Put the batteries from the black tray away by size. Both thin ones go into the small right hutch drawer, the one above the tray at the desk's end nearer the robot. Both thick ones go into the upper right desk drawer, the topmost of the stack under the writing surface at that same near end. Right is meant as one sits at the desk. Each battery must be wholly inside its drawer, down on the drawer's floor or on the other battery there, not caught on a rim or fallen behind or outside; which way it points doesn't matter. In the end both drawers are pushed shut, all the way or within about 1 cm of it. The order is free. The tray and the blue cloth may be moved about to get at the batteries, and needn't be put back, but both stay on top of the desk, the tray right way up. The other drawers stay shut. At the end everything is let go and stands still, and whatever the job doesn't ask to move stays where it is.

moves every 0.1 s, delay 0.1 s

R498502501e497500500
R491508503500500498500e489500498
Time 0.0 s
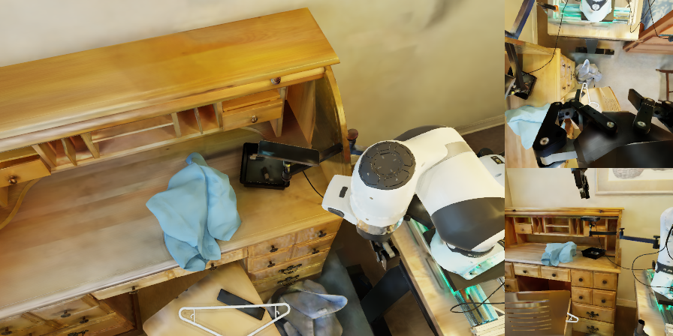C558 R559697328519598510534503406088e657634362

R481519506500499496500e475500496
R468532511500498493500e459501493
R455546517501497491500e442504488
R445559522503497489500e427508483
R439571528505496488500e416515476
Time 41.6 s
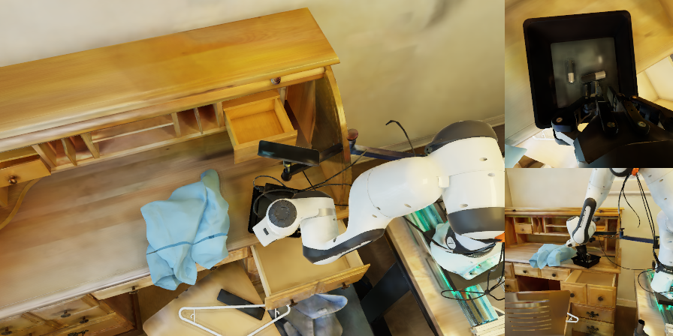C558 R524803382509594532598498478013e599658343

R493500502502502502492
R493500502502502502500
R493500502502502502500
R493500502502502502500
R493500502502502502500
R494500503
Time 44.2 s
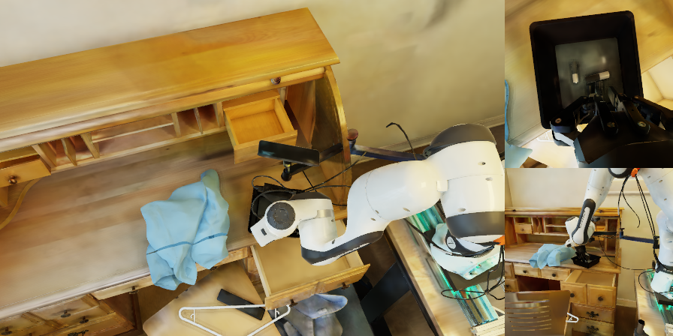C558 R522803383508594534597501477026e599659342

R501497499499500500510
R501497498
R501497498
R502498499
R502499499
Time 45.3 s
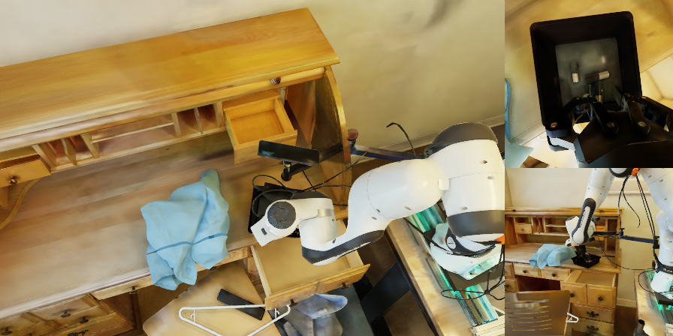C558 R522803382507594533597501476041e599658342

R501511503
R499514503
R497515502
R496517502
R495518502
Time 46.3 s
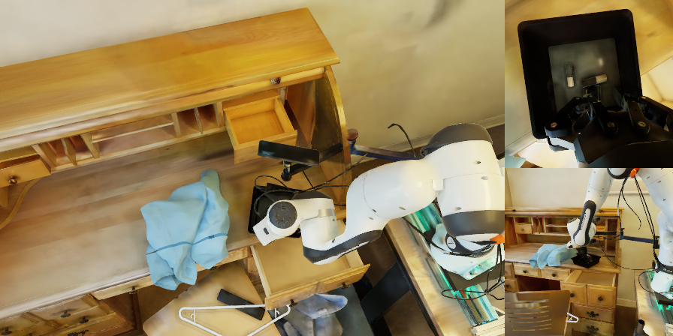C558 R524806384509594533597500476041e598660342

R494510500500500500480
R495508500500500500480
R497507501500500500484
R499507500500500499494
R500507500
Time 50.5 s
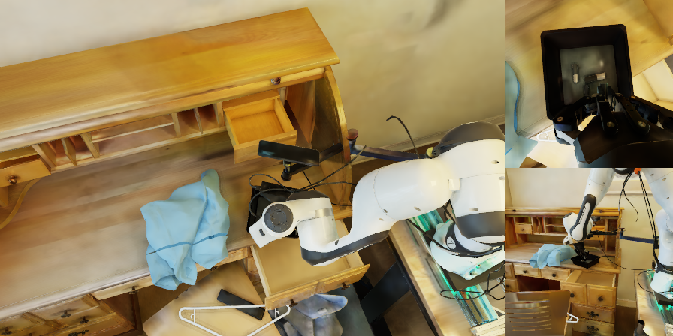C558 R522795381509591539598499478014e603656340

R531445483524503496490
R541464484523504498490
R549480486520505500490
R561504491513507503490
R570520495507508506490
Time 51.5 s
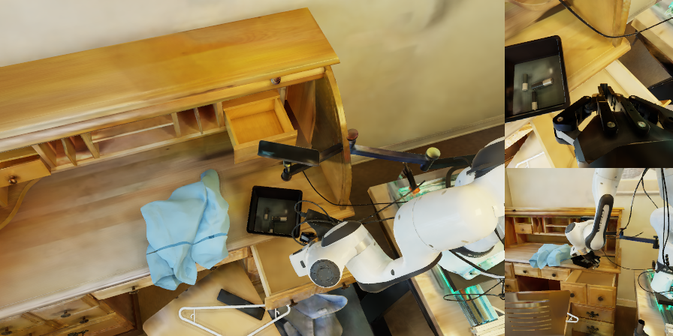C558 R553800372513581558594509467014e614652329

R526570518494511511490
R514577520497510509490
R506582520499509507490
R500578516501507505490
R495572511502506504490
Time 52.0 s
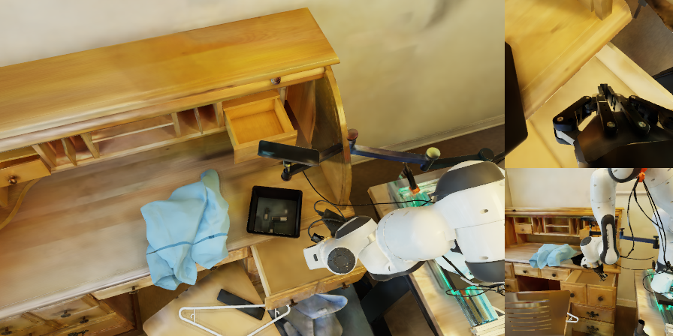C558 R562826377509587549589515457014e601666324

R493558507502504503490
R492545503502503503490
R492526501502502503490
R493511500501502502490
R494501500501502502490
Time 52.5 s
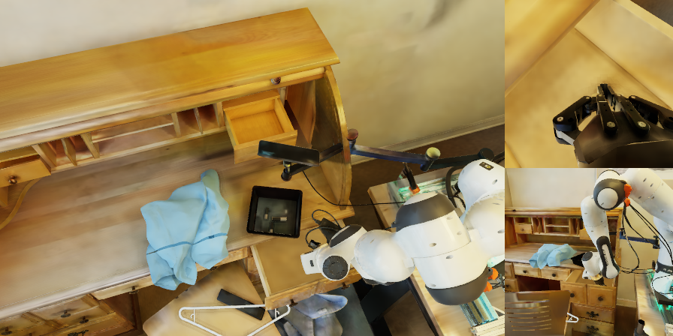C558 R562846380509587549588517455014e590686320

R495496499501503502490
R496495499501503502490
R497495500501503502490
R499495500
R500495501
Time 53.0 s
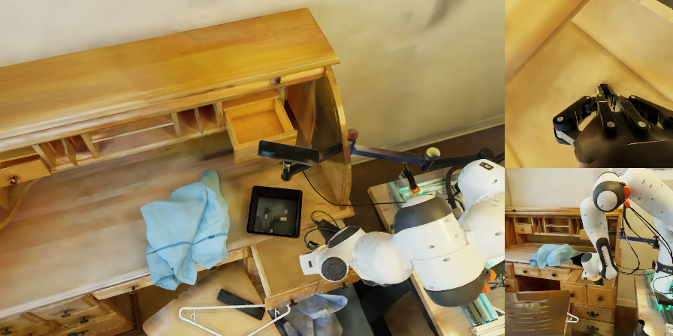C558 R561846380508587549587518454014e590687320

R500495501
R500495501
R500495501
R500496500
R500496500
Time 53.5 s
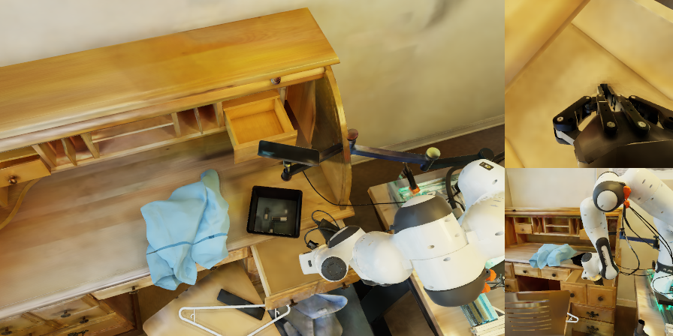C558 R561846380508586550586519453014e590687320

R501497499
R501498500
R502499500
R502500501
R502500501
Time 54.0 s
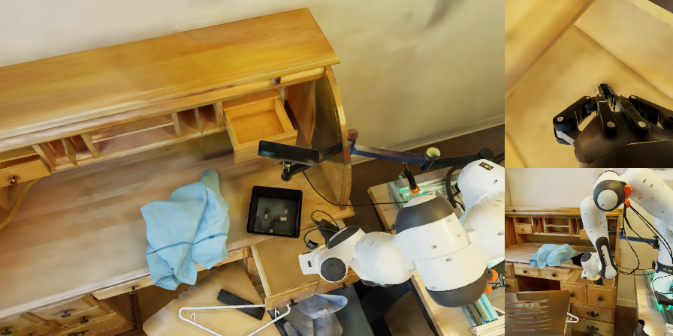C558 R560845380508586550586519453014e590687319

hold
hold
hold
hold
hold
R500500499499499500514
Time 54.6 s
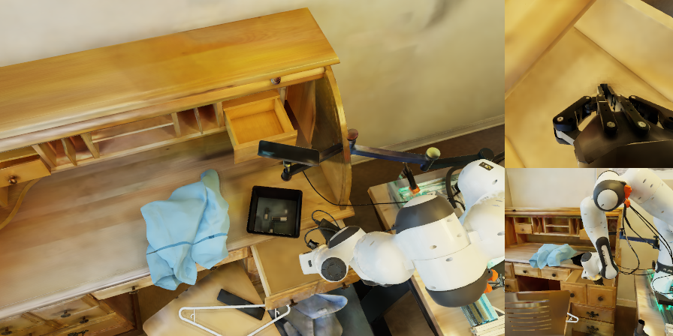C558 R561845380508586550586519453014e590687319

R500500499499499500511
R500500499499499500511
hold
hold
hold
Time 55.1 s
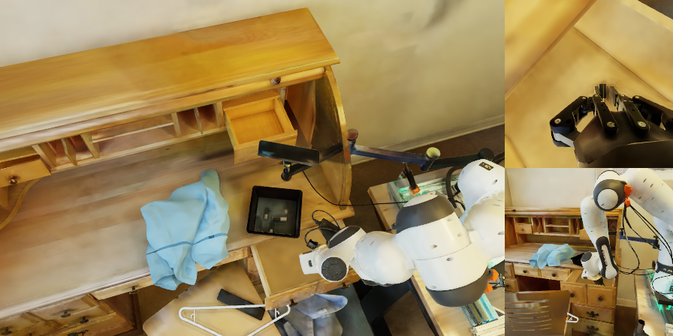C558 R561845380508586550586519453025e590686319

hold
hold
hold
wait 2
R503485500
R506470498499500498500
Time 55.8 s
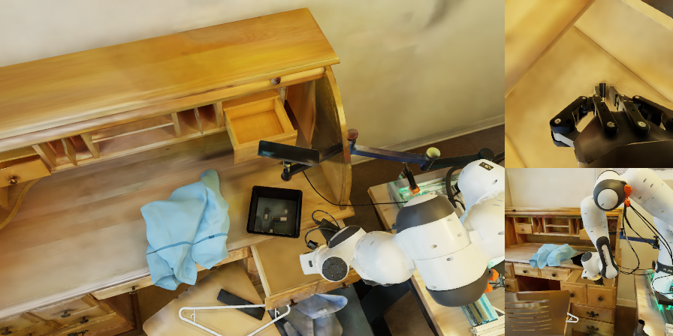C558 R561845380508586550587519454025e591685320

R509448494499501498500
R512431490498502497500
R511416486500505497500
R511409483500508496500
R505407479501512495500
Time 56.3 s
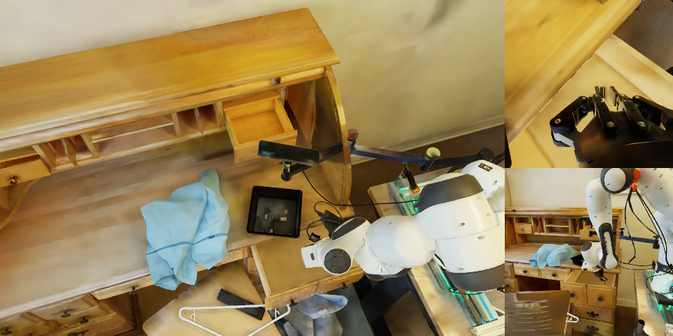C558 R561827380510586550586518452025e598670324

R499409476502515494500
R487418475503519491500
R476427475504522489500
R458446479504524487500
R443464483504524485500
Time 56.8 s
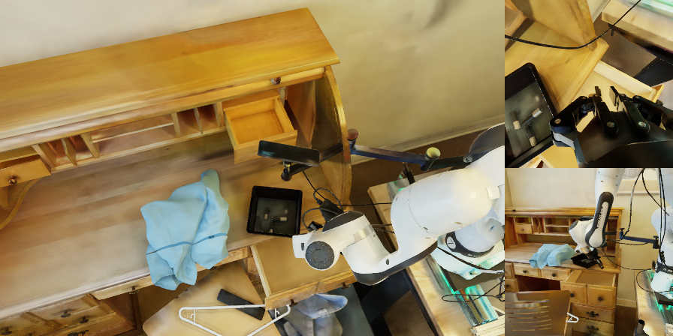C558 R558797374527582550576514436025e613650335

R434486489503523484500
R428503494503521483500
R428515498501520484500
R429521499499520486500
R431522505497522489500
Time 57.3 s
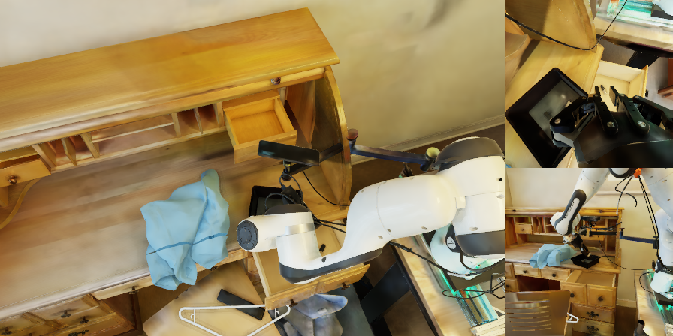C558 R537785376552576539555505417025e599662335

R432519510495524492500
R437519516494526496500
R439520520493528499500
R449520520493527501500
R457521518494524503500
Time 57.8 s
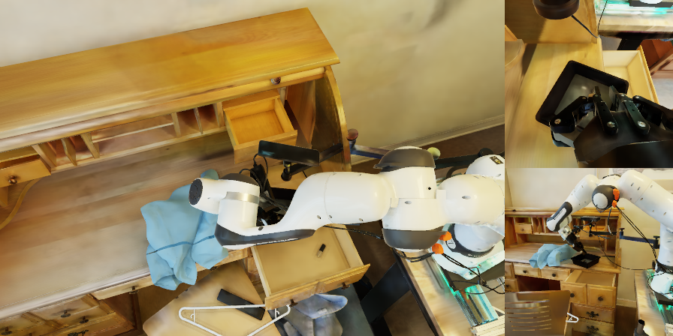C558 R519786389566573516525498403025e579687349

R469522509495518504500
R484524499496513503500
R493523486497508500500
R495520477498504499500
R494517474498502499500
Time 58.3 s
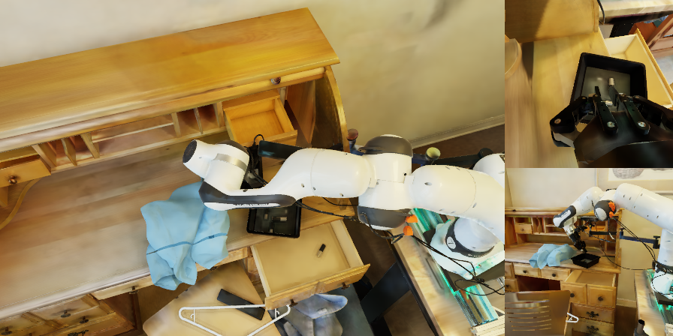C558 R512790401564577499505495400025e575699365

R495514474
R496513476
R496513477
R497512481
R497509488
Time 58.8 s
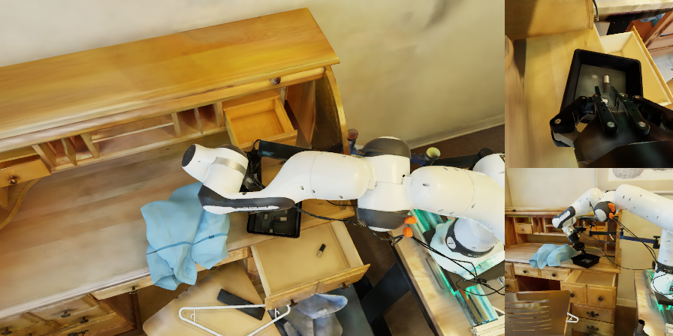C558 R511792396564577498504494400025e574701364

R498504494
R499500499
R499497501
R500497502
R500497502
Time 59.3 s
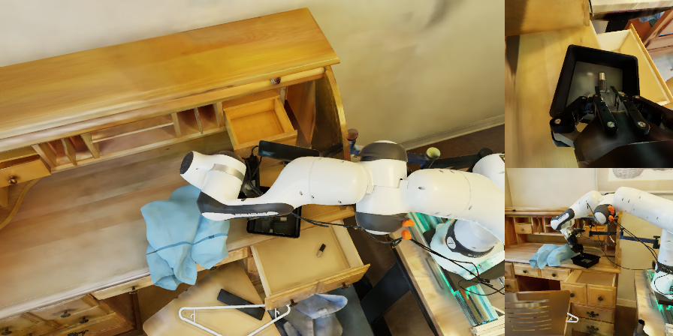C558 R510794394565576498504494400025e574704364

R501498502
R501499501
hold
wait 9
R510507495500501500500
R519516491
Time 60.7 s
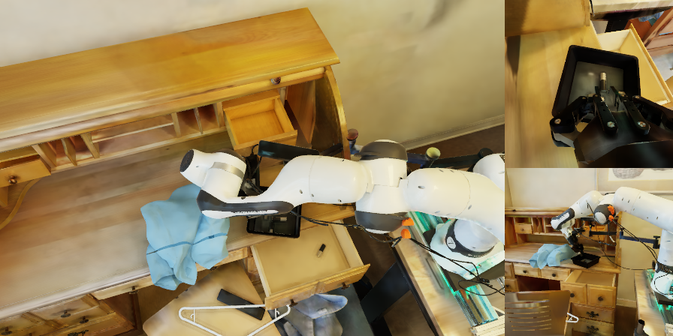C558 R511794394564576497503493400025e574703364

R525525491500502500500
R529529491
R528529495
R526526498
R521521500
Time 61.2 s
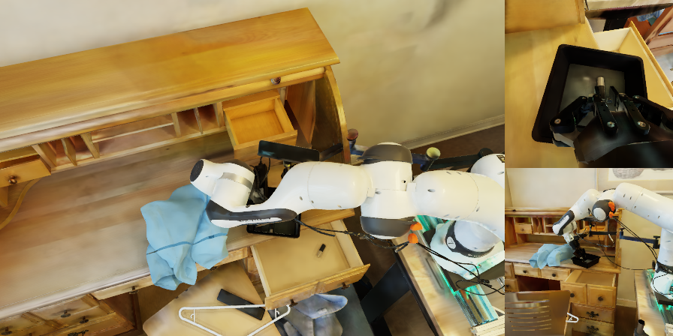C558 R518803391566575496501494400025e575699359

R517517501
R511510502
R507507502
R505507503
R503507503
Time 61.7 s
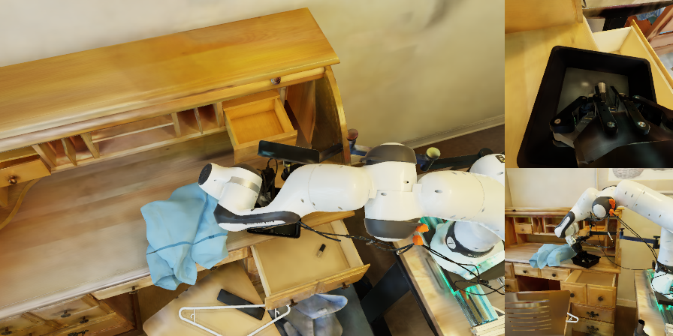C558 R523806390566575495500494400025e575696357

R502507503500499502475
R501507503500499502475
R501507503500499502479
R500507502500499501487
R500507501500499501487
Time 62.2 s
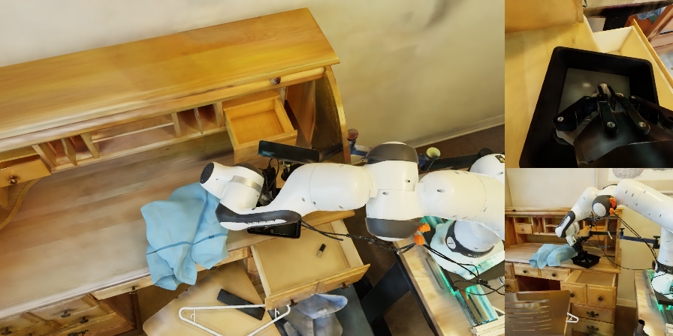C558 R523806391565576495500493400013e576694356

R500507501500499501487
R500507501
R500507501
R500507501
R500507501
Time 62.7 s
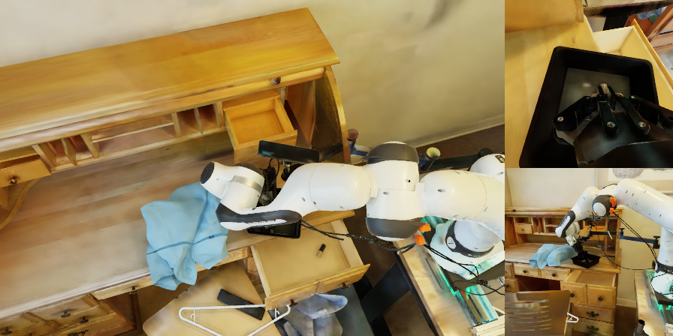C558 R523806391565576495500493400013e576694356

R500507501
R500507501
R500507501
R500507501
R500507501
R500507501
R500507501
R500507501
R499502501
R498498501
R496491500
R495484500
R491474497501499499490
R488465495
R482455487502498497490
R475449480503498496490
R471453466505498494490
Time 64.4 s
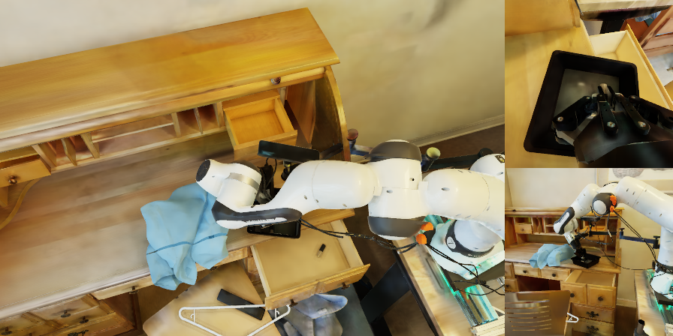C558 R520798387564576494501491400013e576692356

R469460454506498494490
R478478448507500495490
R489495448508502497490
R507509457508505501490
R516511470507506502490
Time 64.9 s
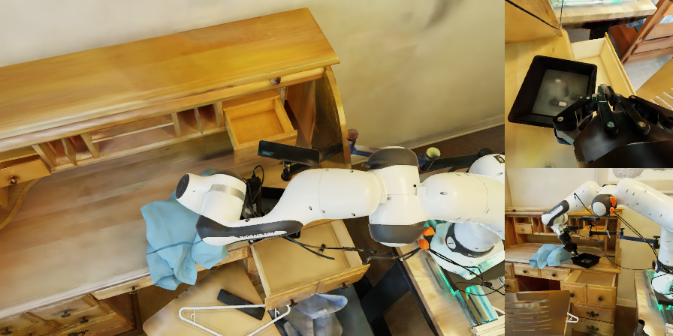C558 R513786368567574497502494400013e577693352

R531512473506509506490
R544509478505512509490
R543503484503512508490
R557502483503514510490
R566507486503516513490
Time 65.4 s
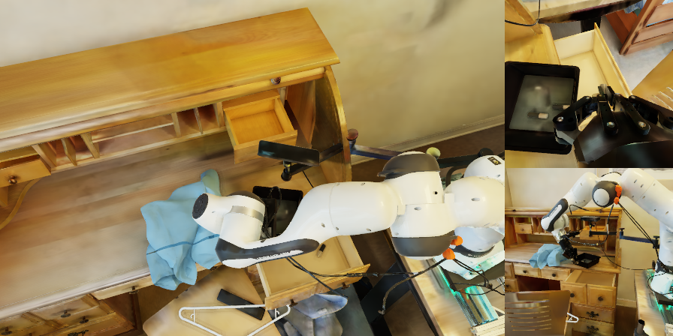C558 R521793359560580497495500400013e583681341

R574513488503517516490
R581517491504518517490
R586521495504519516490e561437499
R583527502504520517490
R573530507505521518490
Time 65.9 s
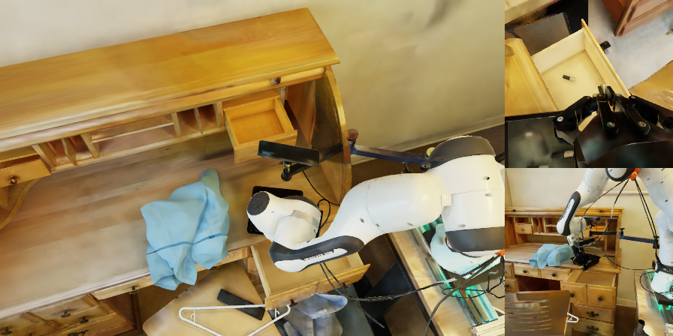C558 R543803356542590492476502403013e599661336

R559536513506520517490
R547542518506520516490
R531553519505517514490
R519563521505514512490
R506567520505509509490
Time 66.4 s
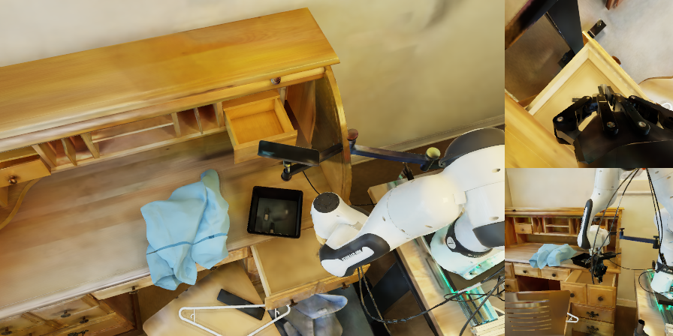C558 R566819361520597490451501413013e604656336

R497570518504506506490
R490563511502502503490
R484555505
R481539502
R480525500
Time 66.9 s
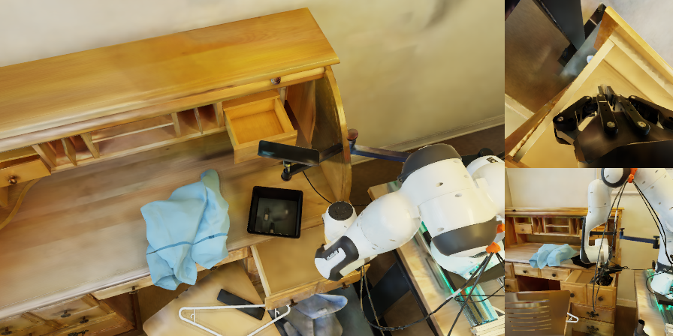C558 R572839366515599493445503417013e591670338

R481515499
R483509498
R484507498
R484506498
R487506499
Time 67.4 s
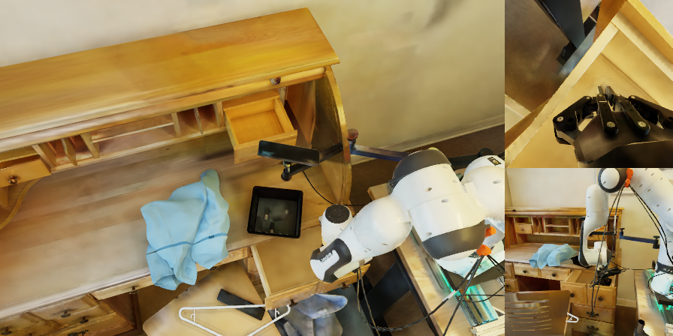C558 R570842366514599494445503416013e588674338

R492506500
R497504501
R500502500
R501500500
hold
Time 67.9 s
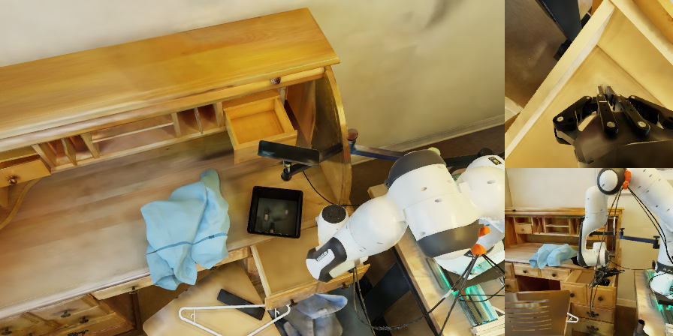C558 R567844366513599493445501416013e587676339

hold
hold
hold
R500498499
R500498499
R500498499
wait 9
R501499501
R502499501
R502499501
hold
hold
hold
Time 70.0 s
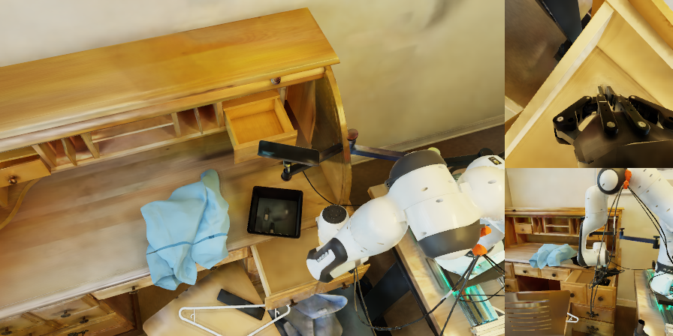C558 R567843366513599493446501416013e587675339

hold
R500501500500501500514
R500501500500501500511
R500501500500500500511
R500501500500500500509
hold
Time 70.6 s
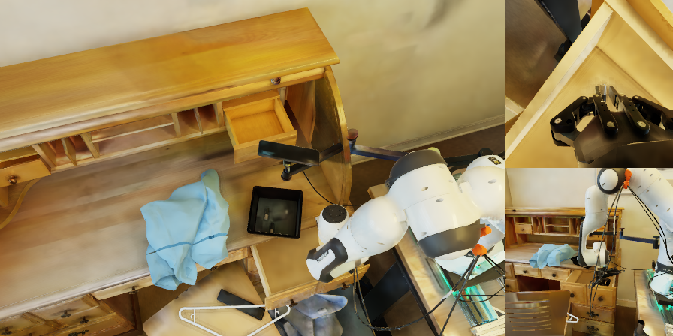C558 R567843366513599493445501416024e587675339

hold
hold
hold
hold
hold
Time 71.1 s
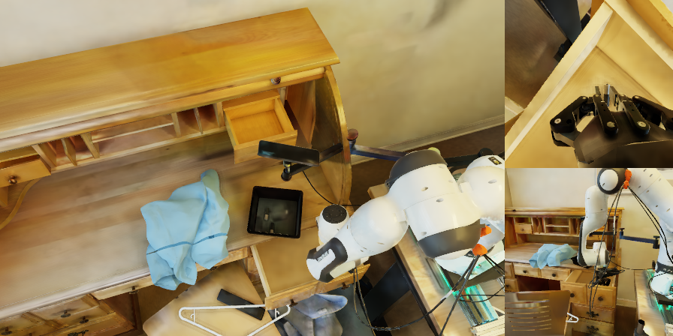C558 R567843366513599493445501417024e588674339

hold
R503485497499501500500
R506468494
R508447490499502500500
R510430486
R506421480502501502500
R503419477507501503500
R501431464513500506500
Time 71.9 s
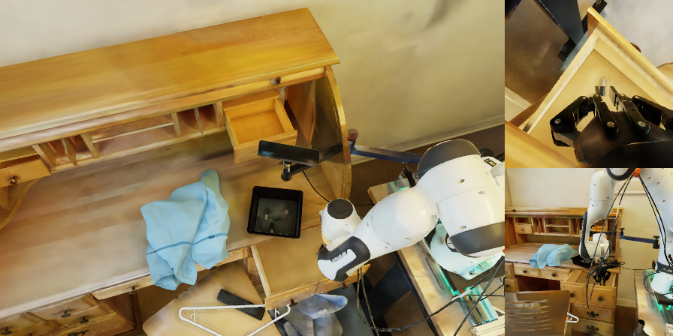C558 R566826365511599497443504418024e599662335

R500445452518499507500
R503471440523498508500
R504490437527498509500e573520412
R499504446526497508500e561535412
R492511460524496507500e551545418
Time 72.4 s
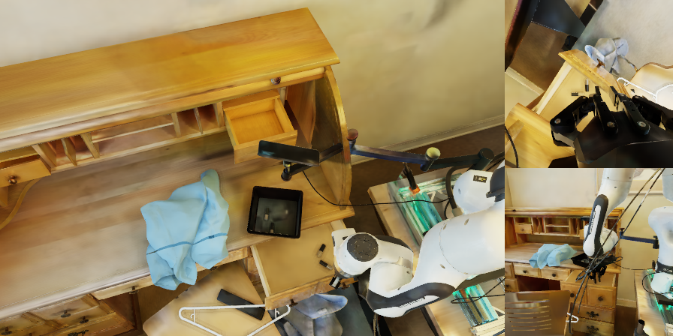C558 R567810344503599517443515419024e625652320

R488524476521497506500
R485534487518498505500
R485539502514499503500
R489542511510499501500
R487533523509500500500
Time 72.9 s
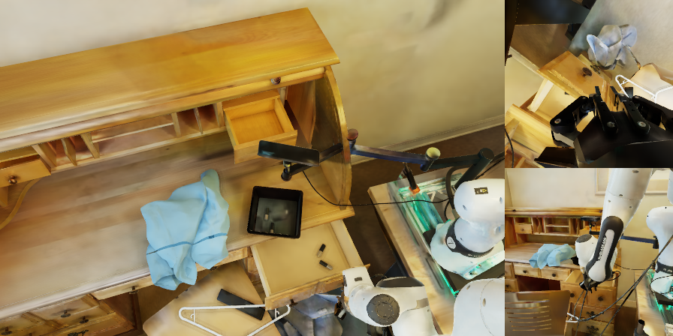C558 R567817333495593536444527422024e638665299

R484524530509500500500
R479516542512500501500
R476513551515500501500
R474512561518499502500
R471511573522499502500
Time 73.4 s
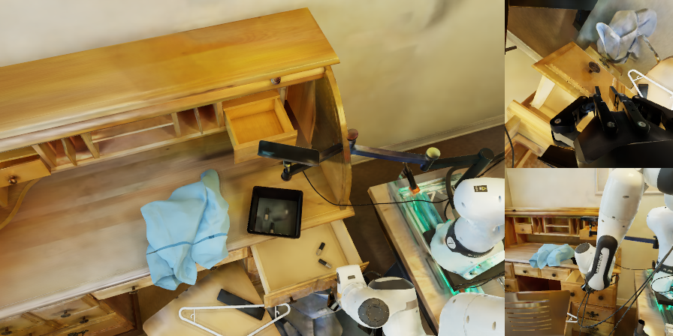C558 R564823344494589546443535426024e634677292

R469511581524499502500
R468511584525499502500
R469510582524499501500
R470510579524499501500
R474509568521499500500
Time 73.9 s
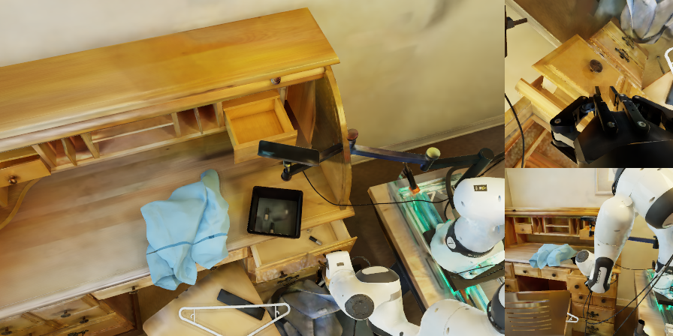C558 R557825367491576564441548435024e632694285

R477508558518499500500
R482507545514499499500
R485506535511499499500
R488506528509500499500
R489505525508500498500
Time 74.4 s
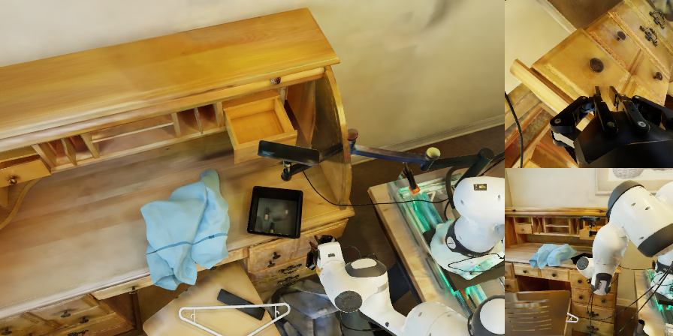C558 R551826382489564576440556443024e630710283

R490505524508500498500
R491505525507500498500
R492504522506501498500
R493504519505501498500
R494504515504501497500
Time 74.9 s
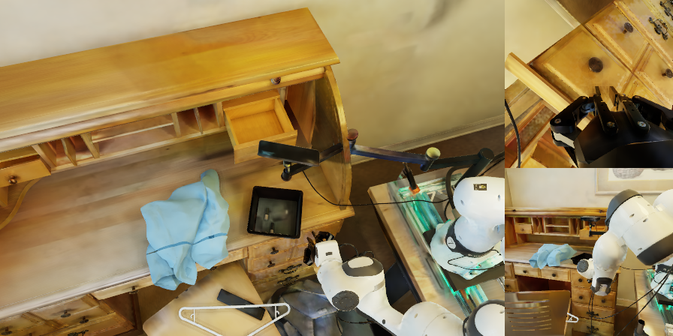C558 R550827386488561579440559446024e630715283

R495504513504501497500
R496504512503501497500
R497503511503501497500
R497503511503501498500
R498503508
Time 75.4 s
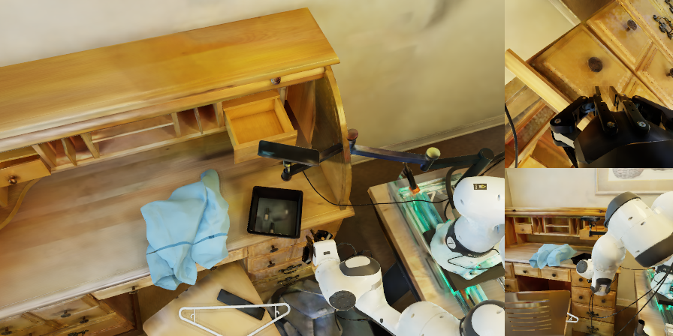C558 R549827387489559580441560447024e629717283

R499501508
R499500508
R499499508
R500499508
R500499508
R505496495
R511494483
R519486462498504501500
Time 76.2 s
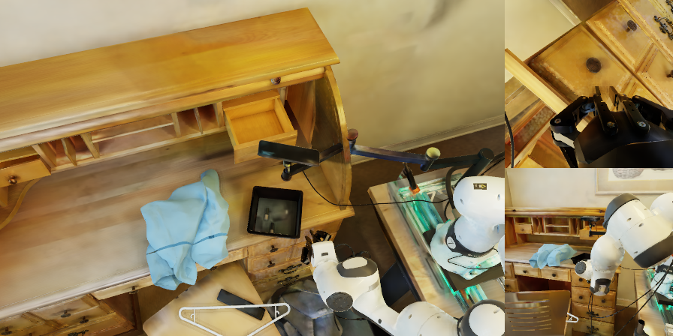C558 R548828387491559580441561448024e629717283

R527480441495506502500
R527467434489513505500
R528457434483518507500
R522451445479523510500
R517450454476526511500
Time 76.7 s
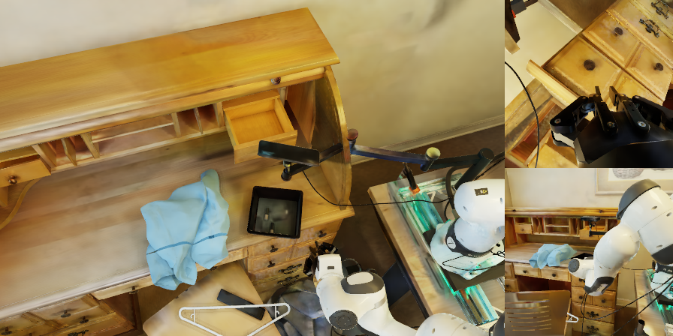C558 R550818373494560580431555453024e639709281

R506453460475528511500
R496456461474528511500
R483461465475528512500
R471465468475528513500
R462472480476527513500
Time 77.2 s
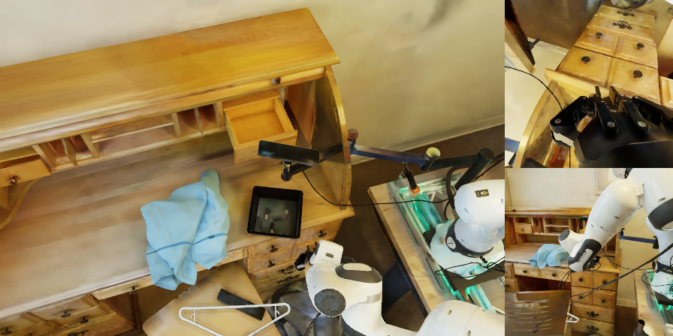C558 R545797365505575566410532470024e638690285

R456476490476527514500
R453483503477526514500
R452489510477525514500
R457498514479521512500
R461506515481518511500
